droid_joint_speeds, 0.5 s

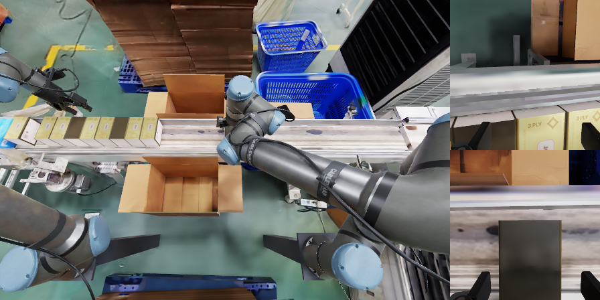R joints -42 -109 -104 -52 86 48, 511 -137 100, 14 0 -99, 0 -100 0, 88. L joints -64 -110 -97 -71 76 27, 586 544 117, 0 -29 -96, 0 -96 29, 87. Camera 102 -91 816, 39 -1 -92, 0 -100 1

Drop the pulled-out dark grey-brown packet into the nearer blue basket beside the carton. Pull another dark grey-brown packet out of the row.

[0.00, -0.03, -0.02, 0.04, 0.00, 0.00, 0.00, 0.00, 0.00, 0.00, 0.00, 0.00, 0.00, 0.00]
